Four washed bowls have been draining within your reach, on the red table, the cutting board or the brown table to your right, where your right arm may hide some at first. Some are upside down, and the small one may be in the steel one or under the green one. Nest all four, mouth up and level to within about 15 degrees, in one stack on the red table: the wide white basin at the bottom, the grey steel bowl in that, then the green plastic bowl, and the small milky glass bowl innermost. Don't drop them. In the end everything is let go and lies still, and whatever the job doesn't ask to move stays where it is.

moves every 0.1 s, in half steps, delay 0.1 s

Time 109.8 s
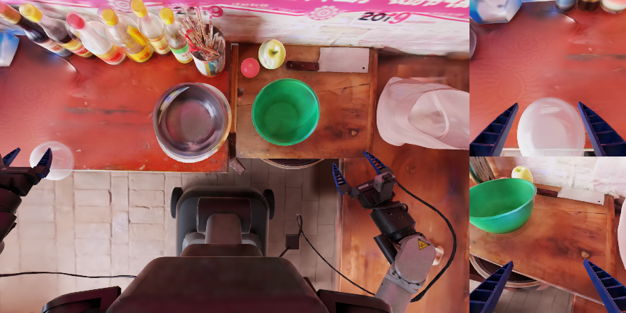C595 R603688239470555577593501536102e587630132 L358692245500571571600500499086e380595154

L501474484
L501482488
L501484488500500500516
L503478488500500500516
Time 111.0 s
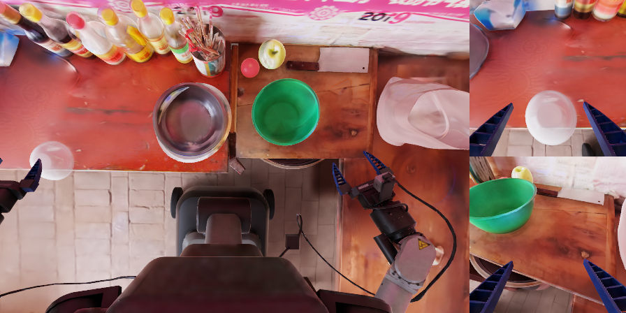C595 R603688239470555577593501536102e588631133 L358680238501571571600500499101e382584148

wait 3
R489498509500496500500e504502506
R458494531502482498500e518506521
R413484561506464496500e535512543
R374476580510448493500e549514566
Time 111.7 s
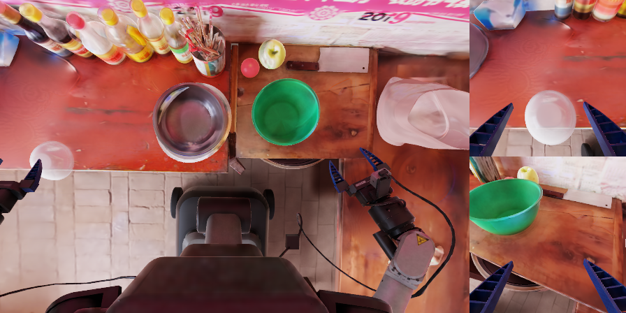C595 R595687245462555574588499547102e592631138 L358680238501571571600500499101e382584148

R344468582511434489500e561510587
R329464570513424481500e569502607
R327462548514418473500e570490621
R343468520513414467500e566474629
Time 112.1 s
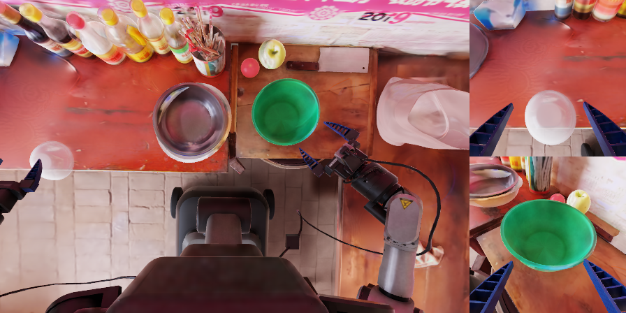C595 R558681259434559547546482587102e605629160 L358680238501571571600500499101e382584148

R373478498515414459500e563456634
R414490483514420451500e554438628
R460498475514426445500e545422619
R504502476513434441500e536408603
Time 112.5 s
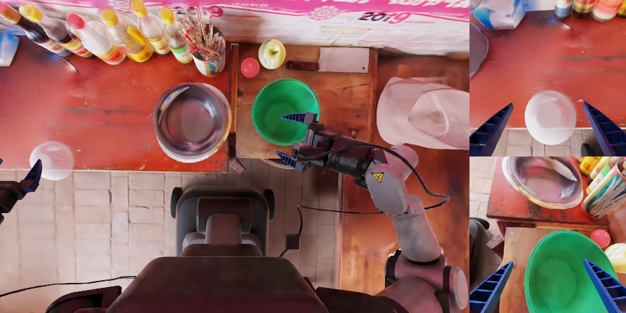C595 R544679255439577519491469595102e615620181 L358680238501571571600500499101e382584148

R543502483513444441500e529402584
R569498489512456443500e521400563
R584492497512466447500e513406543
R586486501510474453500e510416527
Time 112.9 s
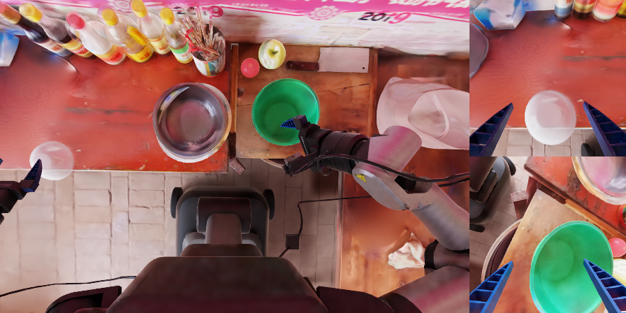C595 R559679253473596511447476581102e620600195 L358680238501571571600500499101e382584148

R579482504507482463500e505430516
R562482503506488473500e503448508
R538488503505494484500e502470502
R514496499502498494500e500488502
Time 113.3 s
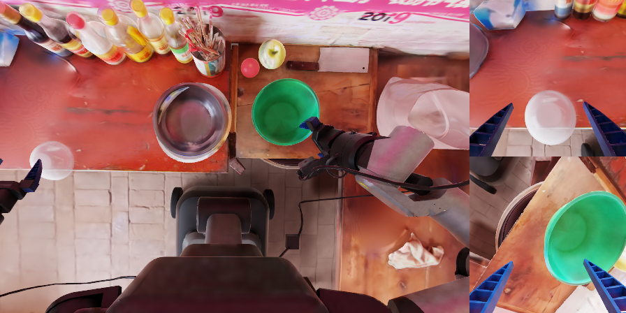C595 R569676254488598513438482576102e621590198 L358680238501571571600500499101e382584148

hold
hold
hold
hold
R498510502500500500471
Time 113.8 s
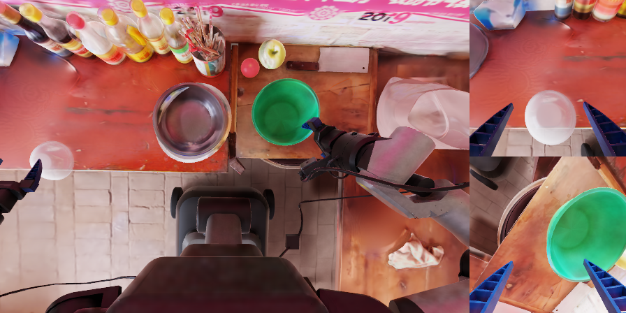C595 R570676254489598513437482576102e621590198 L358680238501571571600500499101e382584148

R496522504500500500471
R496530504498500500483
R496532504
R498530502
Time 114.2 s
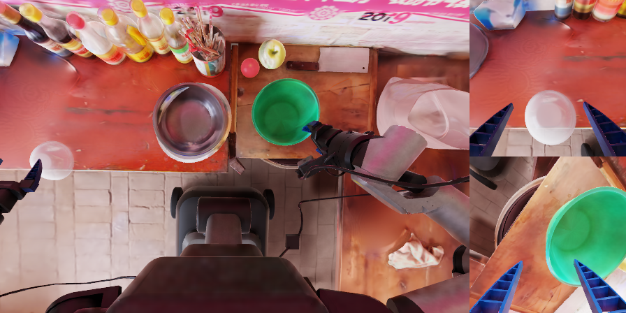C595 R569681255489598513437482576074e620593199 L358680238501571571600500499101e382584148

R498528502500500500470
R498530502500500500470
R496532502498500500483
R496532502
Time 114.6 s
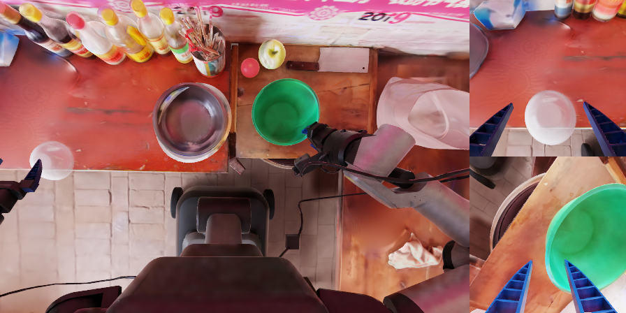C595 R568687256489598513437483576044e619598200 L358680238501571571600500499101e382584148

R496528504
R498528502
R498530502
R498532500
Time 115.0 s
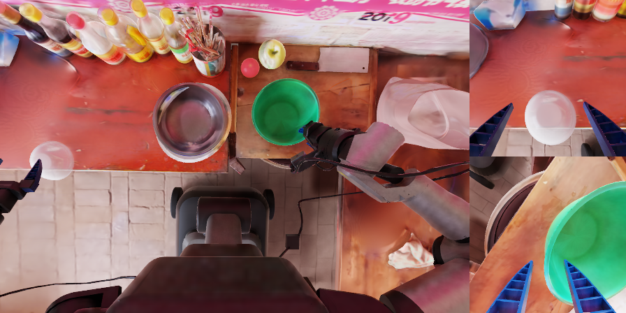C595 R568693257489598513437483576044e618602201 L358680238501571571600500499101e382584148

R496532500
R498524500
R500512500500500500460
R500506500500500500460
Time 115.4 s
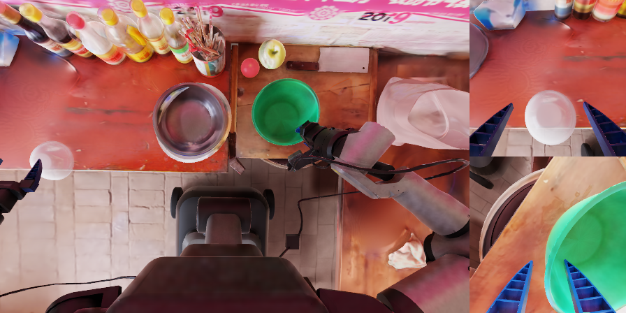C595 R567696257489598513437483576030e617604202 L358680238501571571600500499101e382584148

R500504498500500500470
R500502498500502500490
hold
hold
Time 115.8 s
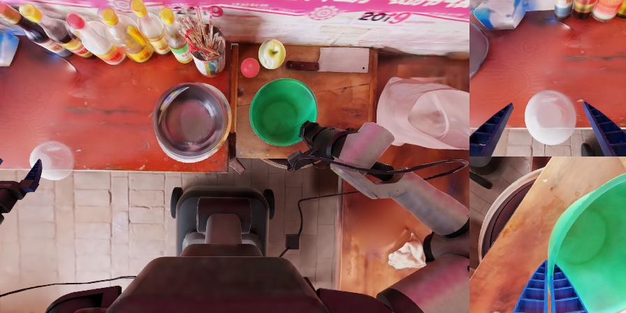C595 R567697257489598513437482576002e617604201 L358680238501571571600500499101e382584148

hold
R500490498
R500478498
R500468504
R501464508
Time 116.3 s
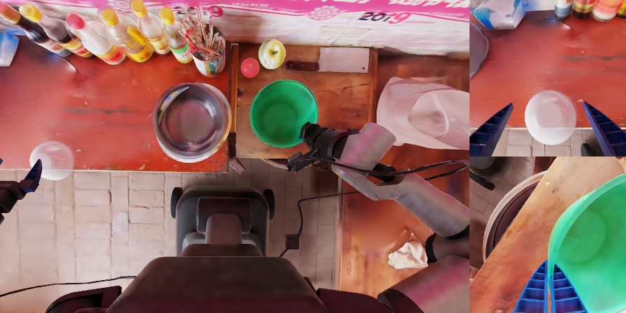C595 R567694256489599512437483576002e617603201 L358680238501571571600500499101e382584148

R500466506
R500466506
R498474506
R499474508
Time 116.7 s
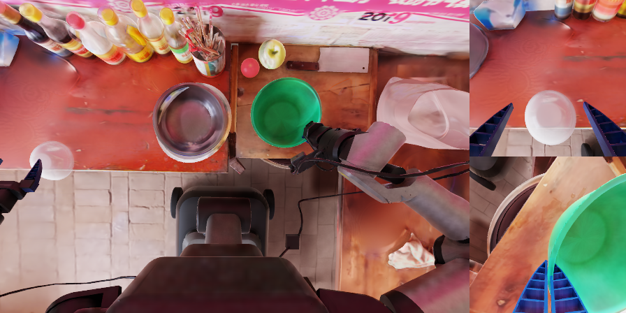C595 R567688256489599513437483576002e618598201 L358680238501571571600500499101e382584148

R498470504e502472506
R500466506e502468506
R500466506
R500468504
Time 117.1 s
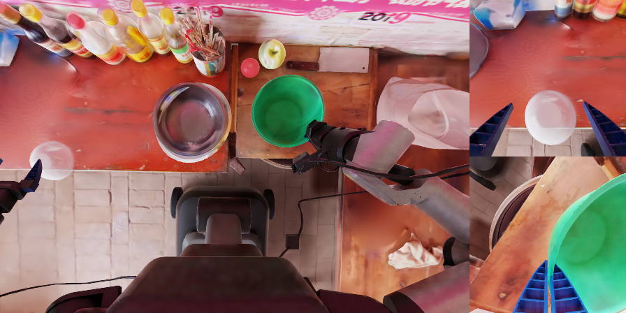C595 R567683256489599512437483576002e619595202 L358680238501571571600500499101e382584148

R498466506
R498474506
R498486506
R500494504
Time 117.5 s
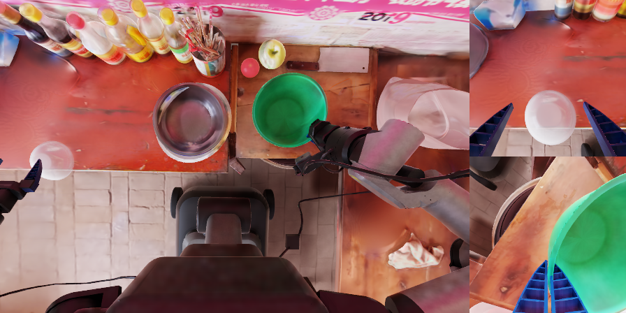C595 R567679256489599513437483576002e619592202 L358680238501571571600500499101e382584148

R500496504
R500496504
R500496504
R500496504
R498496502
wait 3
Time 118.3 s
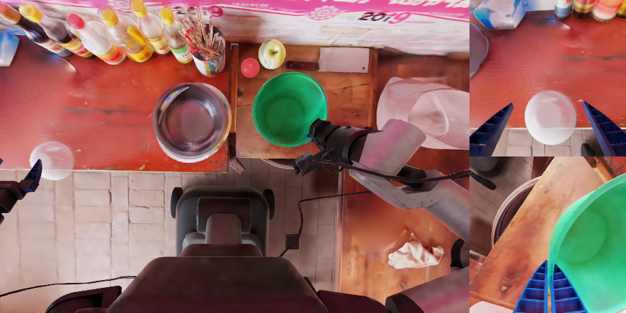C595 R567678257489598513438483576002e619592202 L358680238501571571600500499101e382584148

hold
R492500503e498502504
R473498508500498506498e493504515
R443496513501496510498e486508527
R415490517501496514498e477510542
R389484519499492518498e468510557
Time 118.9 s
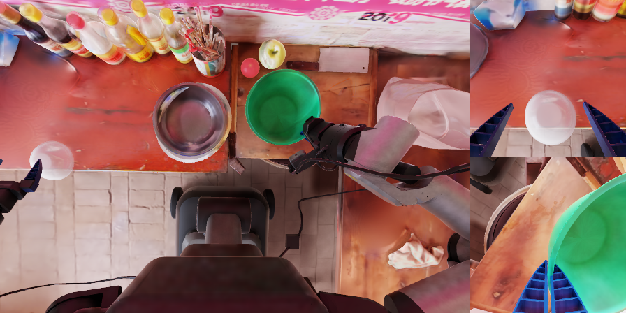C595 R557677259482598514438478575002e616593208 L358680238501571571600500499101e382584148

R375480516499490518498e459504567
R365474513499488516498e448494574
R362470503499484512498e438484579
R365468497501484508498e428472580
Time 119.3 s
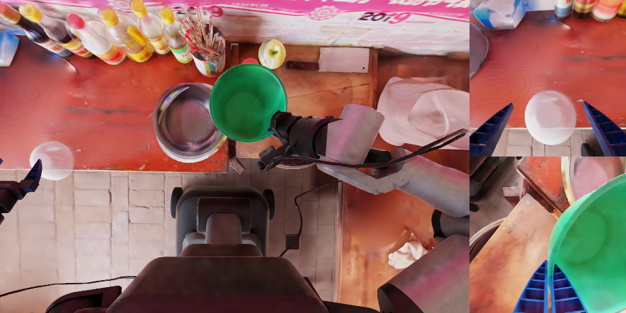C595 R530672261470595510435472571002e606591221 L358680238501571571600500499101e382584148

R375470488500482504498e420458577
R390474483502482498498e413446569
R410480481503484492498e410438557
R430484481505486488498e409432545
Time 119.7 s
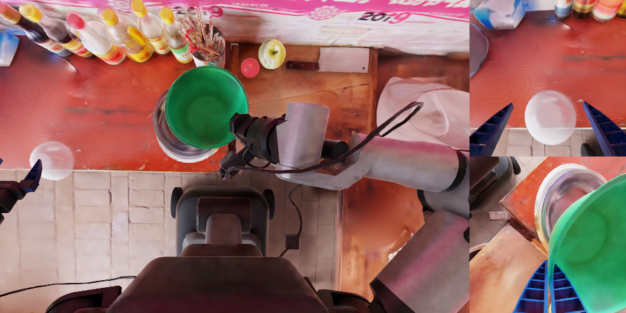C595 R507666257469595507428472563002e590582234 L358680238501571571600500499101e382584148

R449488490507490485498e414430531
R466490497509492485498e419434520
R480492502511494485498e429440510
R490496505509496485498e440448503
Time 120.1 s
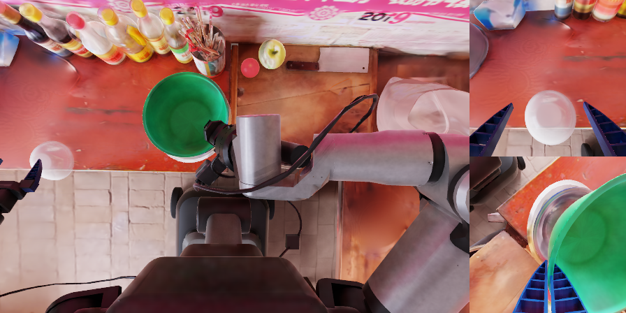C595 R498664255479597511422476558002e574569240 L358680238501571571600500499101e382584148

R496498506507498487498e454462500
R499498508506500494498e472478498
Re490492499
hold
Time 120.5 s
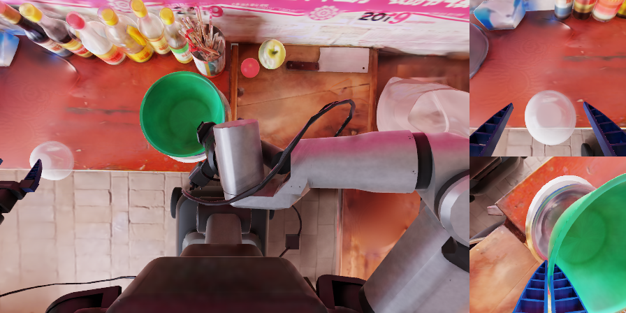C595 R498663256482597514421478557002e568564240 L358680238501571571600500499101e382584148

hold
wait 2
R502514500
R502526500500500498498
R502532498
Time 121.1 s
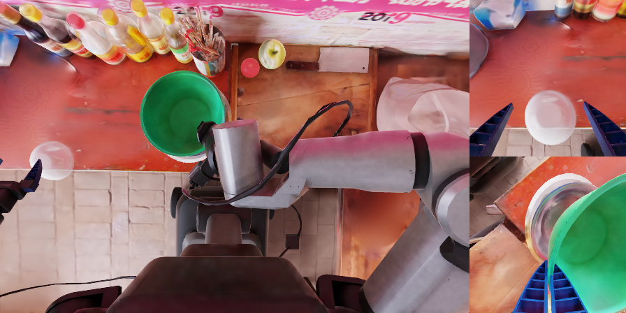C595 R498666256483598514421478557002e567565240 L358680238501571571600500499101e382584148

R500530500500498498498
R502530498
R500526498e502526506
R502526498e503530508
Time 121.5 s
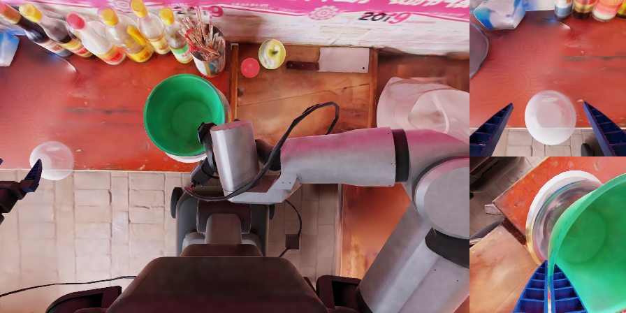C595 R498671256484598514420479556002e565569242 L358680238501571571600500499101e382584148

R500528498
R500530498500498500498
R500532498
R500532498
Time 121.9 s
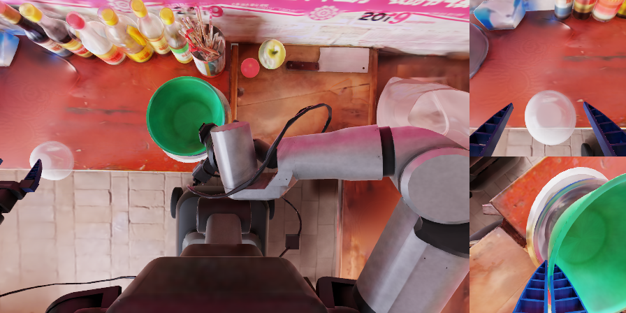C595 R498678256484598514419479555002e565574243 L358680238501571571600500499101e382584148

R502526498
R502524498e502532504
R500528498e502536504
R498532496
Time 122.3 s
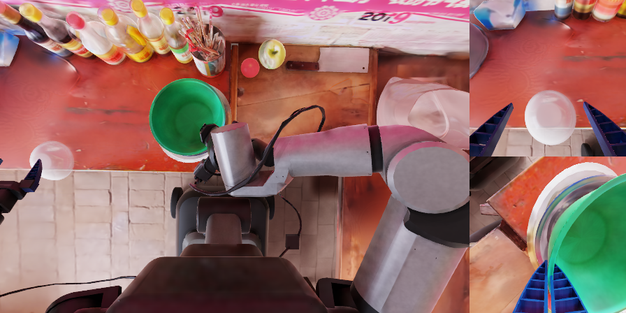C595 R498682256484598514419479555002e565578243 L358680238501571571600500499101e382584148

R498530496
R502530498
R502520498
R500508498500500498514e504522500
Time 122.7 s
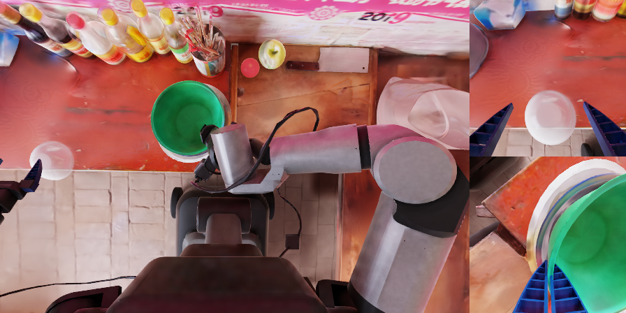C595 R498687256484598514419478555002e564582244 L358680238501571571600500499101e382584148

R498502498500500498512e504520500
R492496501500500500524
R490490505500500500516
R489484507500500500530
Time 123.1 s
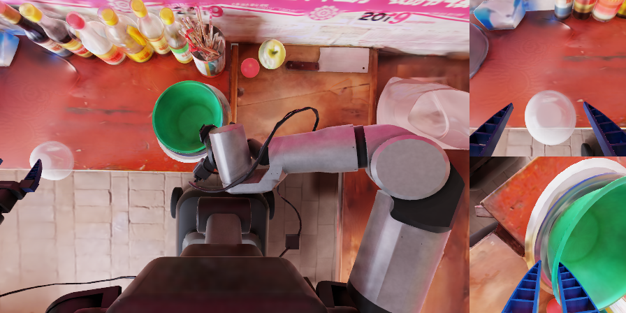C595 R497687257484598514419479555028e564584244 L358680238501571571600500499101e382584148

R489480509500500500523
R496476502500500500524
R502472498500500500514
R504476496500500500507
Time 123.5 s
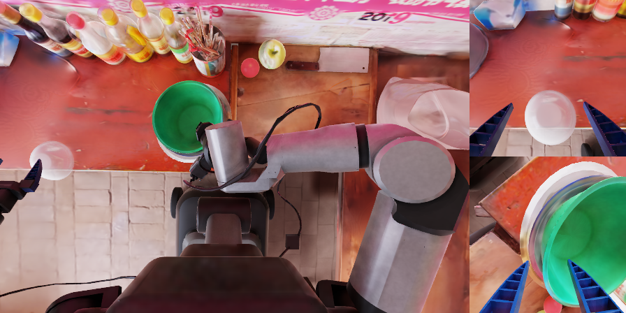C595 R496682257485598514420479556061e564582244 L358680238501571571600500499101e382584148

R502476498
R504474496
R506470496
R504476496
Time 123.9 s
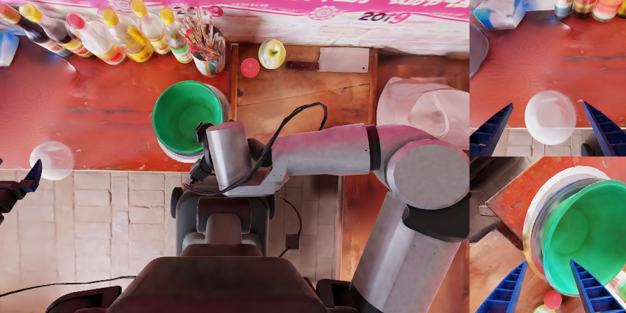C595 R497677256485598514420479556062e565579243 L358680238501571571600500499101e382584148

R502488498
hold
hold
hold
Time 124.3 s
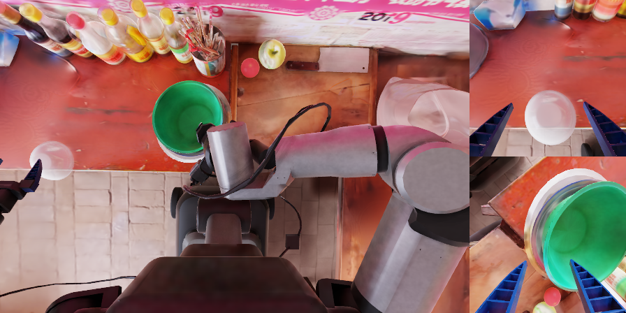C595 R497676256484598514420479556062e568577243 L358680238501571571600500499101e382584148

R514498503500502500500e510498497
R547492512498514496500e534492493
R592486521494530494500e563486483
R626482520490542495500e590480471
R649478510487548493500e603476458
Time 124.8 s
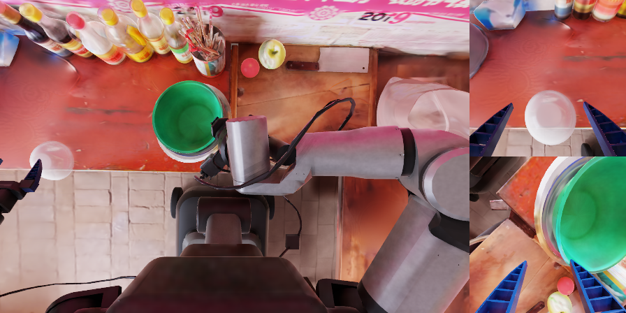C595 R513673259490599513431484570062e578574239 L358680238501571571600500499101e382584148

R656476496487550493500e604476446
R647476482487548493500e597478438
R626480472488544495500e581482437
R596484470490534497500e562486447
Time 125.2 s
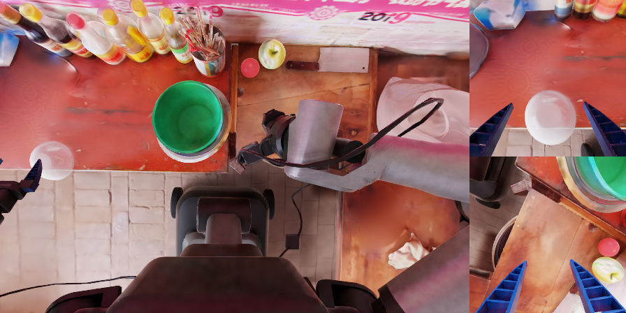C595 R542667257497600506458494591062e596570229 L358680238501571571600500499101e382584148

R558490477494520498500e537492465
R523498488498508500500e515498485
R506502496
hold
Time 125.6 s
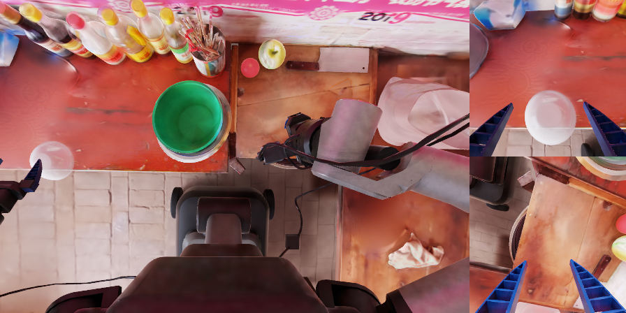C595 R550666254498600504466496594062e602568223 L358680238501571571600500499101e383585147

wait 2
L498502494502494496500e504504494
L494508476506480479500e510518477
L493514458513462457500e521538456
L492520444521446438500e532558443
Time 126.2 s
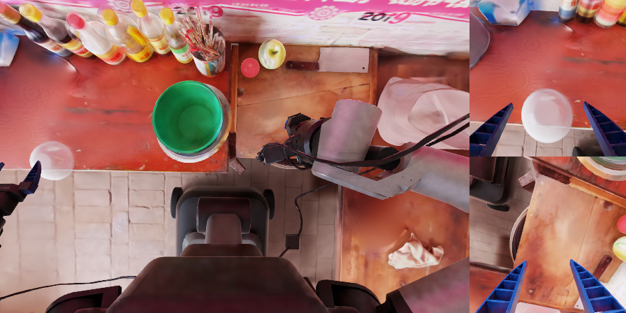C595 R550666254498600503466496594062e602568223 L357681234501567574598483513101e386589143

L499524442530436425500e545576436
L510528443537432415500e555590439
L520528450547434412500e564598449
L522528454550436416500e571600460
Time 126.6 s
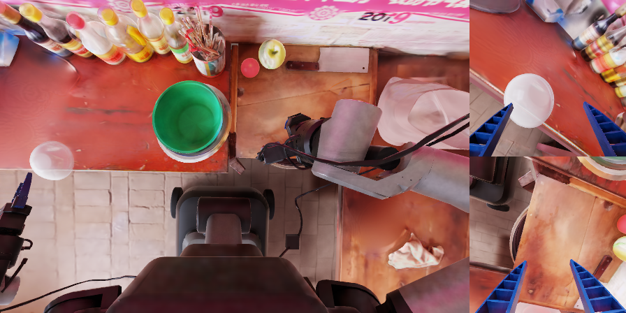C595 R550666254498600503466496594062e602568223 L359686221494540591547420538101e398607131

L525530460548442422500e572594474
L526526468545452436500e565582487
L524524476536464453500e552562496
L515518487522480472500e532538501
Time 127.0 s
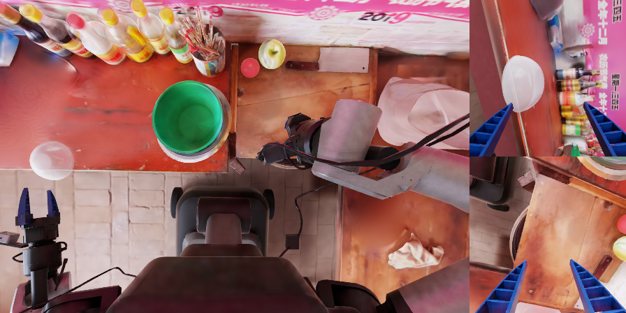C595 R550666254498600503466496594062e602568223 L363690214477520595501402521101e408620127

L506508498507494489500e512516501
hold
hold
hold
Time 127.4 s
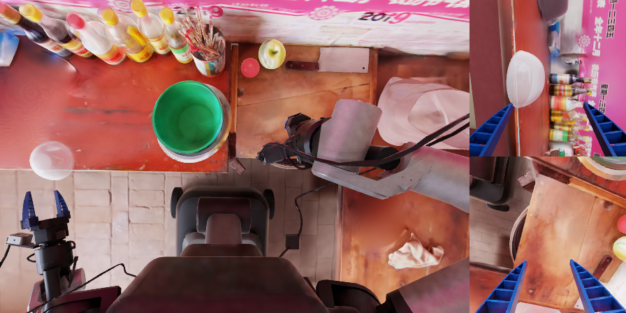C595 R550666254498600503466496594062e602568223 L364691214476518595496402517101e411624127

hold
L498510506
L499520512
L499526514
L499526514
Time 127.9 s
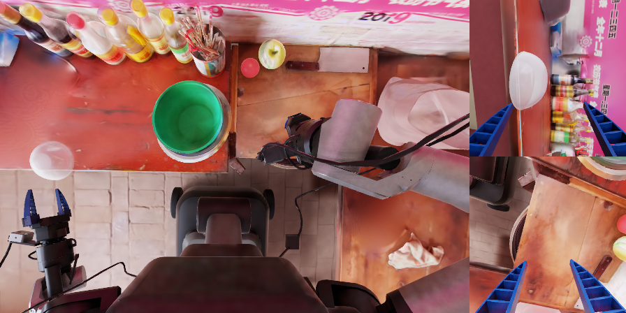C595 R550666254498600503466496594062e602568223 L364695216475518595496402518101e410627130

L499526514
L499526516
L499526516
L499526516
